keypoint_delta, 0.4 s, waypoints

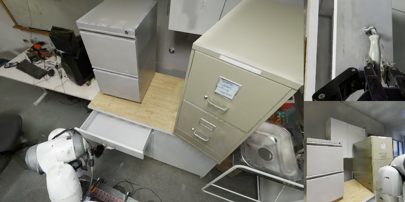R -361 1197 504, 67 41 62, -16 89 -42, 12. Camera 1110, 0 77 63, 100 0 0

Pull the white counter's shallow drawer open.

R490498473500511493504489503
